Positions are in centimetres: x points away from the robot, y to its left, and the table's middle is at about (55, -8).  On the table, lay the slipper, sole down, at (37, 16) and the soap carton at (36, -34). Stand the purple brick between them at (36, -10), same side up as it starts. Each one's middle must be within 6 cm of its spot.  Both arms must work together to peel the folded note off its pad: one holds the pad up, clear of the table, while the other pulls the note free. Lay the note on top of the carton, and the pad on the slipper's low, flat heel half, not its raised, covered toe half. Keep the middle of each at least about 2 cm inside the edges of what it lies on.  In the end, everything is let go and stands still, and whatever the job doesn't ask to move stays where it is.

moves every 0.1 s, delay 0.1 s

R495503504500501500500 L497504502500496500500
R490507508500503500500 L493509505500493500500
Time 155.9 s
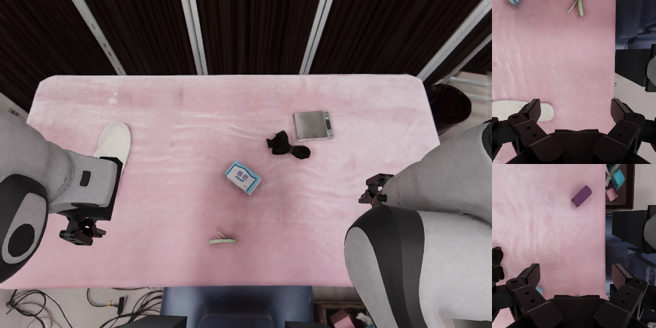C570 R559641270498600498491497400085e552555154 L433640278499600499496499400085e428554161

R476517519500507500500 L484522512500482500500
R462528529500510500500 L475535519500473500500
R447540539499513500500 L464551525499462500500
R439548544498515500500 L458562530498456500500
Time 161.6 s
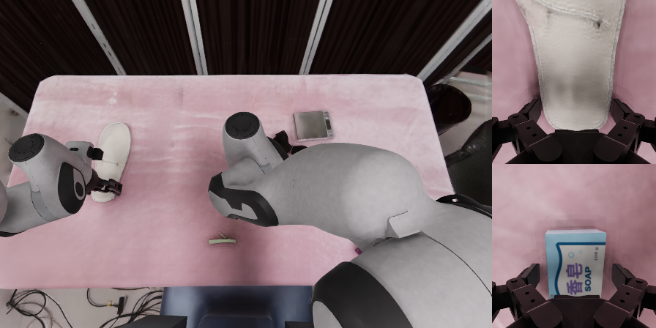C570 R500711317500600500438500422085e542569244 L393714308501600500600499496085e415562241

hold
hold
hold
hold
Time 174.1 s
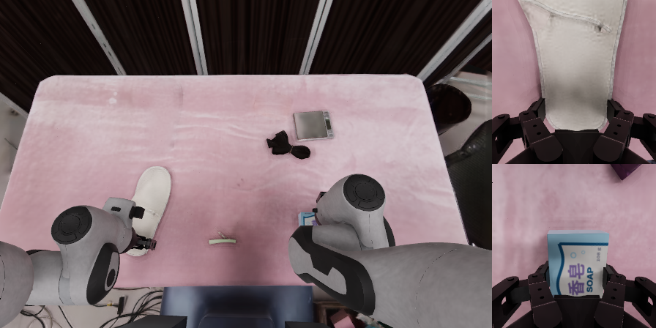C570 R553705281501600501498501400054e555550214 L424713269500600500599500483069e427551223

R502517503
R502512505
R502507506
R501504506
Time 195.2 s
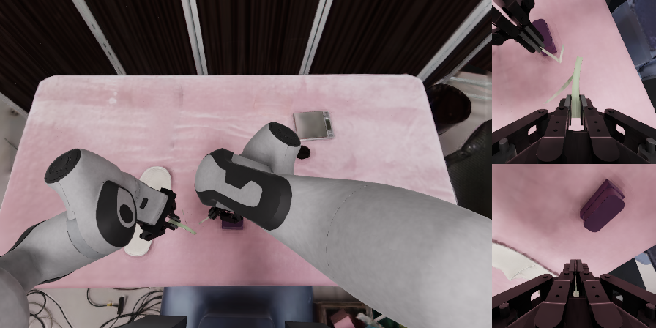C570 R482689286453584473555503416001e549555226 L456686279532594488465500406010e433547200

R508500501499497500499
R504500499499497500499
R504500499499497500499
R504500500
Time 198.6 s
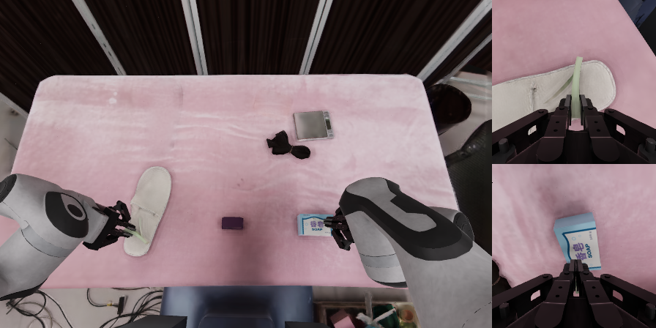C570 R557695280463591521472511405001e553548202 L421704277533594492454509412010e424550218

R504523502500503499499 L498512505
R504517504500503499499 L498510505
R504511504501503498499 L498508505
R504508503501503498499 L499507505
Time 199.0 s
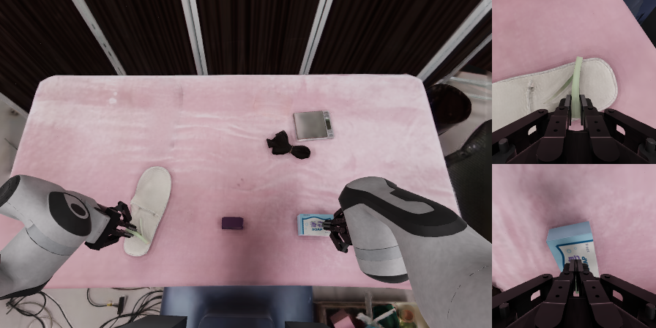C570 R557699280463591520472509404001e556549208 L421706277533594492454509412010e424551221

R503506502501503498499 L499506504
R503506501501503498499 L499506504
R503506501501503498499 L499506503
R501505500 L499505503
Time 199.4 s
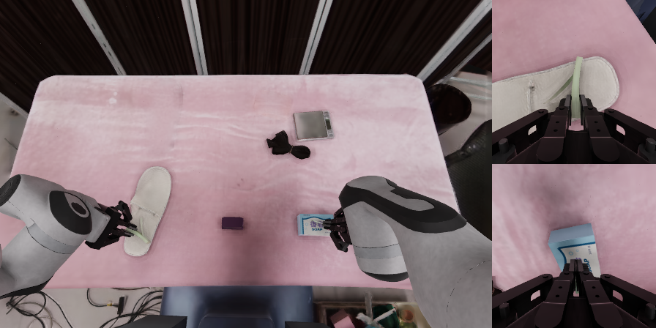C570 R558700280464591521471511405001e556549209 L421707277534594492453509412010e424552222

R500504500 L499503502
R499503500
R500501501
L500498499
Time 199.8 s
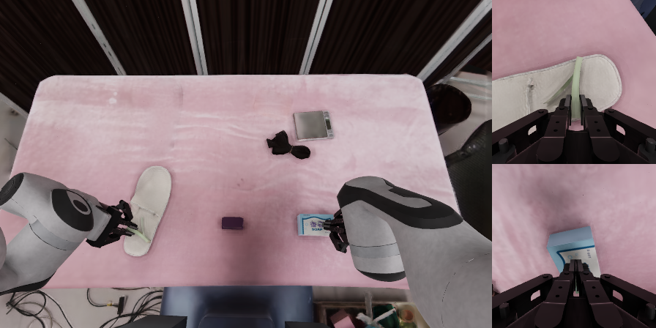C570 R558701280465591522470511405001e556549210 L421708278534594491453509412010e423552224

L500498499
L500498499
L500498499
L500498499
L500498499
L500498499
L500498499
R500499500500500501529 L500498499500500500521
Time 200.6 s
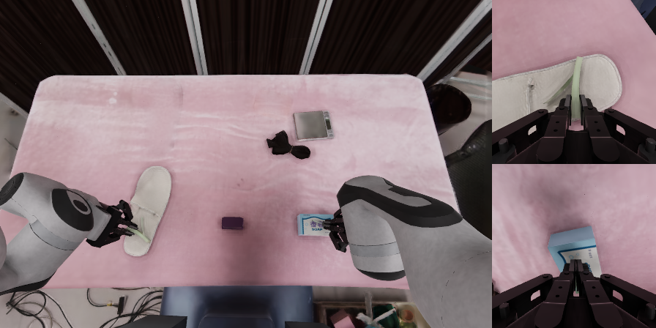C570 R558701280465591522470511405001e557550211 L421708278534594491453509412010e423552224

R500499500500500501529 L500498499500500500521
R500499500500500501528 L500498499500500500521
R500499500500500501516 L500498499500500500511
R500499500500500501505 L500498499
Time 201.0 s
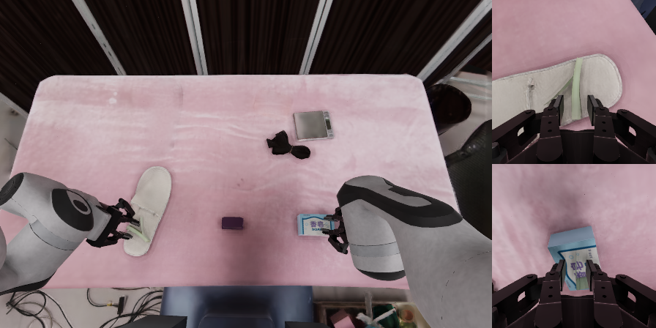C570 R558701280465591522470511405030e557550211 L421708278534594491453509412030e423552224

L500498499
R503493498 L497492499
R505486497 L495486499
R509475494 L491475499
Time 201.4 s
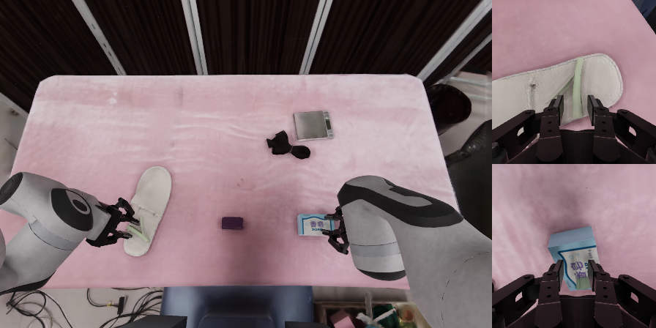C570 R558701280465591522469511405031e556549210 L421707279534594492453510412030e423552223

R512465492 L489466498
R513453489 L487456497
R513446484 L487449497
R510450482 L490453496
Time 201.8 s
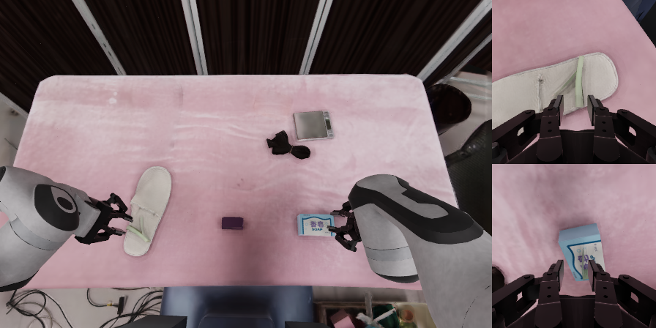C570 R562692282462590522470511405031e553548201 L418697280535594493452511413030e424549214

R507458481499500497500 L492461496
R504474482498500497500 L495476495497500501500
R502487483497500497500 L496489494496500501500
R502497485497500497500 L496498493496500502500
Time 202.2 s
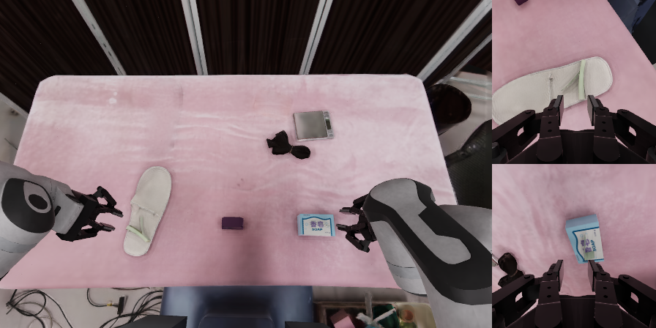C570 R563681280463590524470513406031e547547189 L417687281535593495453513413030e426547204

R503501486496500498500 L496503493496500502500
R503502487496500498500 L496503493496500502500
R503501488497500498500 L496503493496500502500
R502500491498501498500 L497502495496499501500
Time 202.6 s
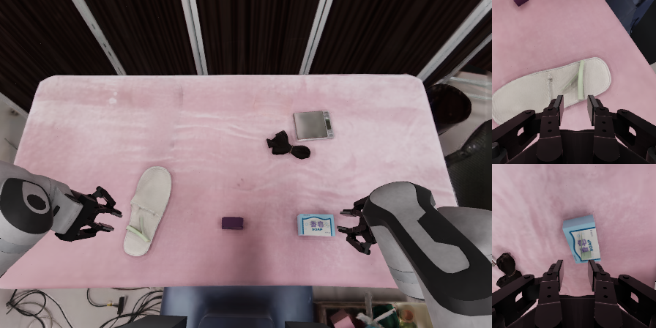C570 R563682279464590522470511405031e546547187 L416687280534594493452511413030e426547203

R501498493 L498502497
R500497496
R500497498
hold
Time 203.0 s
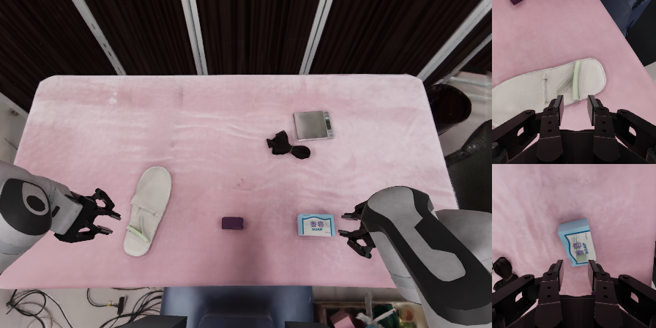C570 R564681277465591522469511405031e545547185 L416687279534594491453509412030e426547203

hold
L500501502
R499502501 L500501502
R499502501 L500501502
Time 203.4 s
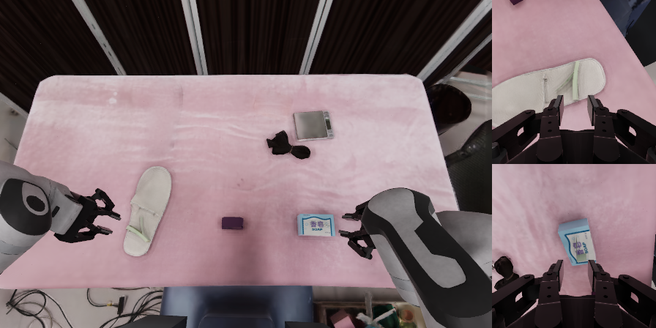C570 R564681277465591522469511405031e545548184 L416687279534594491453509412030e426547203

R499502501 L500501502
R499502501 L500500502
R499502501 L500500502
R499502501
R500502501
R500501501
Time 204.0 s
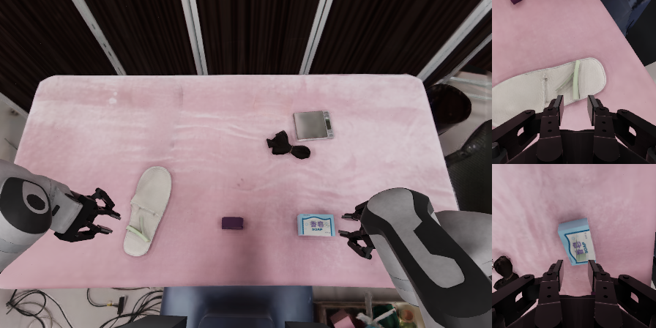C570 R563681277465591522470511405031e545548184 L415687279534594491453509412030e426547204

R500501501
R500501501
R500501501
R500501501
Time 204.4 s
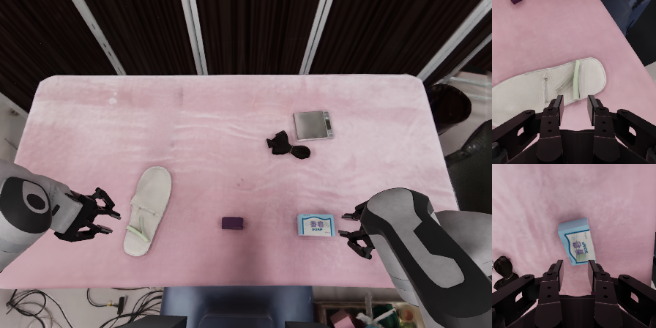C570 R563681276465591522470511405031e545548184 L415687279534594491453509412030e426547204

R500501501
hold
R500501502
R501500502
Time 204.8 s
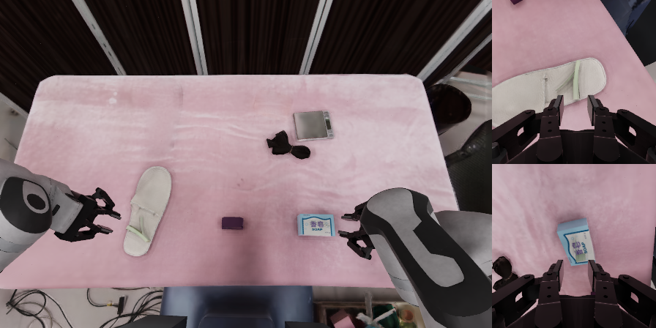C570 R563681276465591522470511405031e545548184 L416687279534594491453509412030e426547204

R501500502
R501499503
R501499503
R501499503
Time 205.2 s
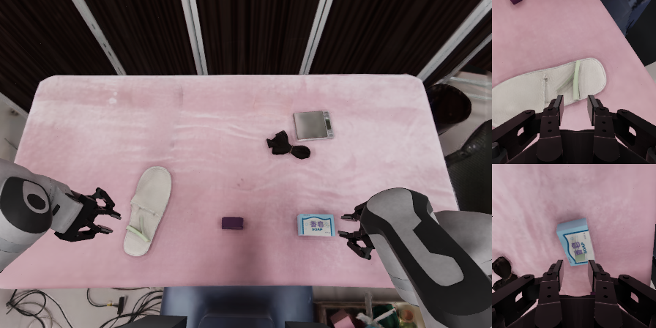C570 R563681276465591522470511405031e545548185 L416687279534594491453509412030e426547204

done
